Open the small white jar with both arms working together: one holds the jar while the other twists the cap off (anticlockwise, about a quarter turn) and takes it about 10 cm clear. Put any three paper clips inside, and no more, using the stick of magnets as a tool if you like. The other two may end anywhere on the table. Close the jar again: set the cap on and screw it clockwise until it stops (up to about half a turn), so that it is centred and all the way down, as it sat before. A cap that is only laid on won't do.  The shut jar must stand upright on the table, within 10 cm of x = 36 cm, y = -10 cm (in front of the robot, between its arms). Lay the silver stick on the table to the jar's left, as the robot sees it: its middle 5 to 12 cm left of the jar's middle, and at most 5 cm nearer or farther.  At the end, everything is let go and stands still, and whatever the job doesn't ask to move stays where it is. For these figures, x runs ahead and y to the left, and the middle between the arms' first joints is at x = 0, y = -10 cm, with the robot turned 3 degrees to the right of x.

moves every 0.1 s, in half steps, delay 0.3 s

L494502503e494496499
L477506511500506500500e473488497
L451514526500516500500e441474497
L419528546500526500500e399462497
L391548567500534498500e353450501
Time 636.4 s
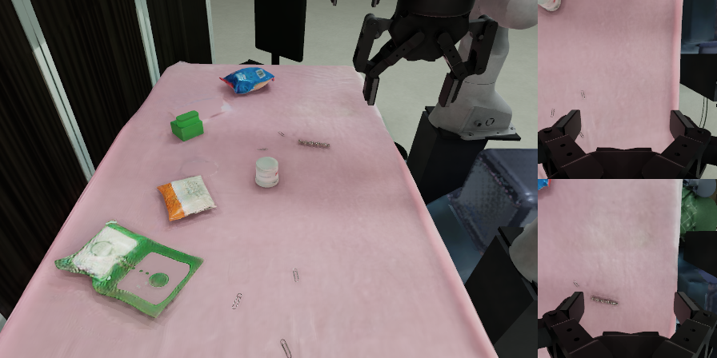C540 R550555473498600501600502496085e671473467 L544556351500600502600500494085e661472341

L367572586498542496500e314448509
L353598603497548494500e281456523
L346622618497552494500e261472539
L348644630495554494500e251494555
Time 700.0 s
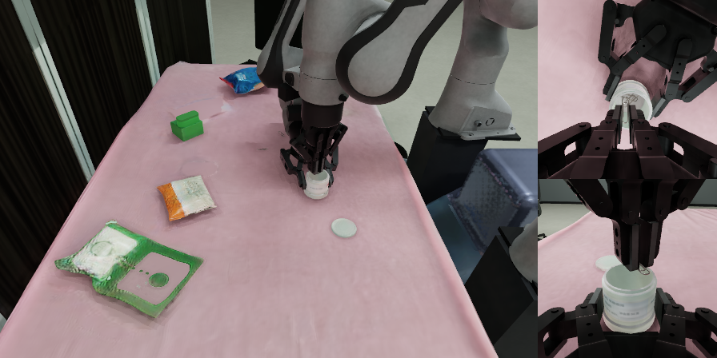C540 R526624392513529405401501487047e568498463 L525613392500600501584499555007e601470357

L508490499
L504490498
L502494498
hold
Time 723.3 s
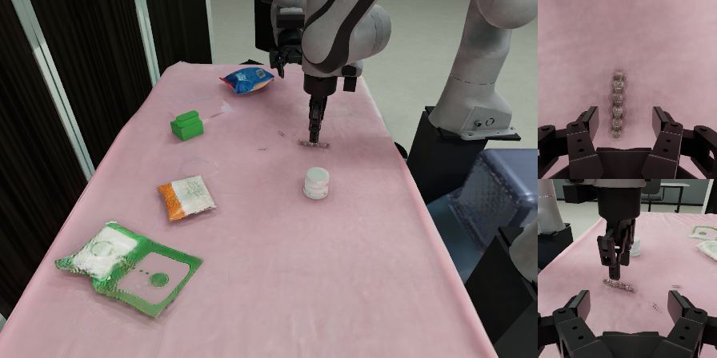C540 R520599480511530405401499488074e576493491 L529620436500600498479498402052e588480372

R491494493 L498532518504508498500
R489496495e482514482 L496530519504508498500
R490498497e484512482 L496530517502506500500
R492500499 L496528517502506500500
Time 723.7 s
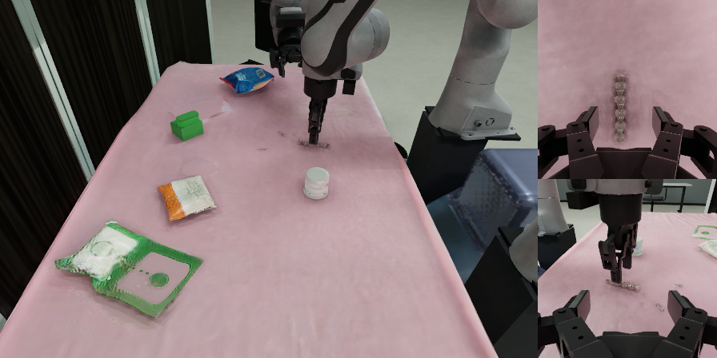C540 R520599481513530405401500486074e574495489 L530622437500600498476498403052e587482373

L496526517
L494524515
L494524515
R502498502 L494522515
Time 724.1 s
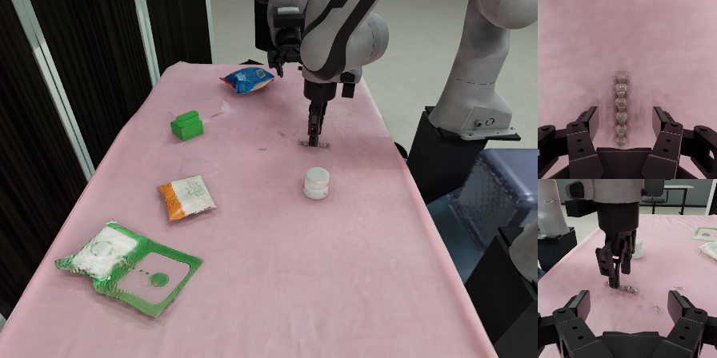C540 R519599480514529405401501486074e573496487 L530624437500600499475499403052e586482373

Re494502485 L494522515
Re494502485 L494522515
L493520513
R502502496 L495520513
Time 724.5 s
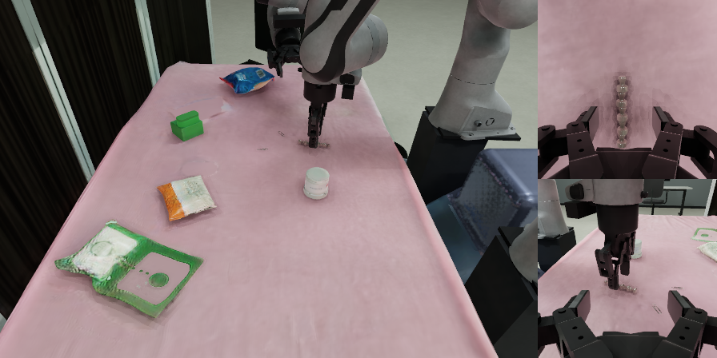C540 R519599481513528405401500486074e572497487 L530625437500600499475499403052e585483374

R502502496 L495518513
L495516511
L495512509
L496506504
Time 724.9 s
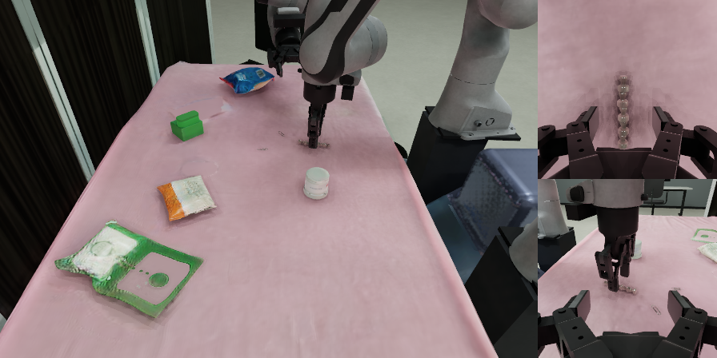C540 R519599480514528405401500486074e571497486 L530626438500600499475499403052e585484374

hold
hold
L500496498
L502496498
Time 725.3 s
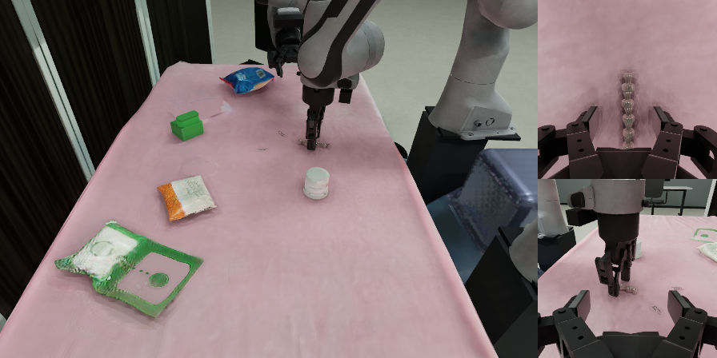C540 R519599480513529405401500486074e571497486 L529628439500600499473499404052e584485376

L504496498
L504496500
L504496500
L504496500
L504496498
L504496498
L504496498500498498460
L504496498500498498460
L504496498500500500460
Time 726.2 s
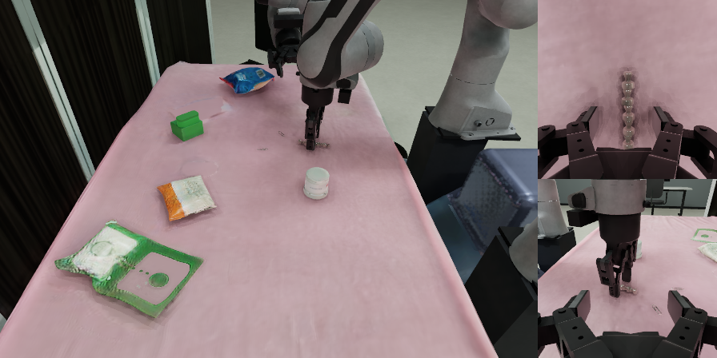C540 R519599480513528405401500486074e571497486 L529628439500600499473499404052e584485376

L504498498500500500460
L504498498500500500470
L504500498500500498479
L504500498500500498488
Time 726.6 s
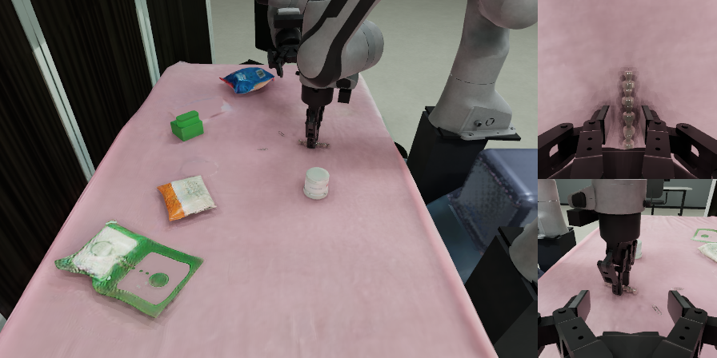C540 R519599480513528405401500486074e571497486 L529627439500600499473500404026e584485376

L502500498500500500488
L502500498500500500488
hold
hold
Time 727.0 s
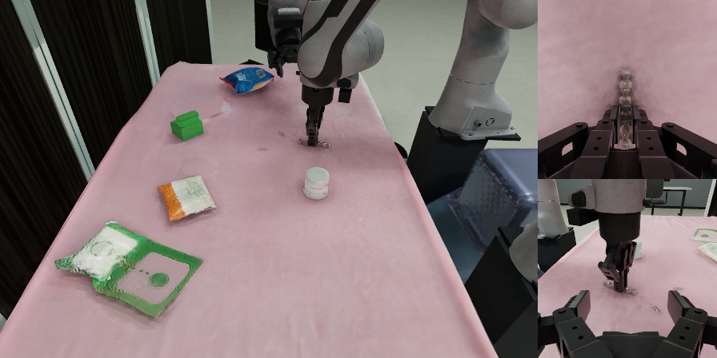C540 R519599480513528405401500486074e571497486 L529627439500600500474500404012e584485375

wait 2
L500476498
L500452496
L499424476
L499406456
L498410430
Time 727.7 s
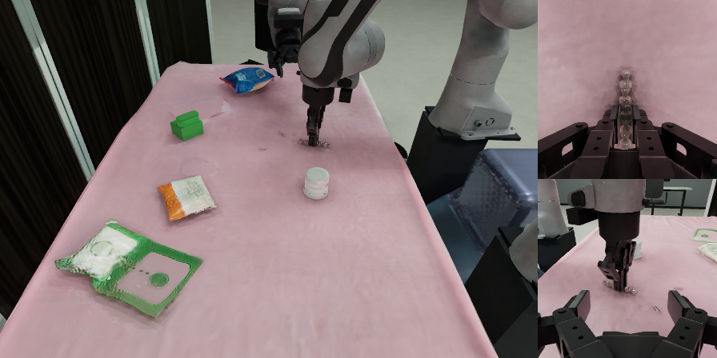C540 R519599480513528405401500486074e571497486 L529626439500600500474500404012e585483374

L500422411
L503436403
L508460429
L508470429
